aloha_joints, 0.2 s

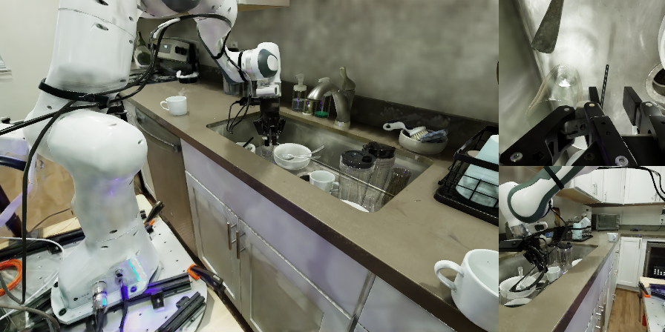R joints 22 25 -7 -104 -11 115 119, 575 110 -32, -17 -27 -95, 98 -14 -13, 30. Camera -21 -494 349, 55 67 -50, 77 -63 0
[0.376, 0.437, -0.115, -1.813, -0.186, 2.015, 2.078, 0.34]

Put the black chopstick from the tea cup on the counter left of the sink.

[0.367, 0.471, -0.127, -1.815, -0.177, 2.053, 2.114, 0.34]
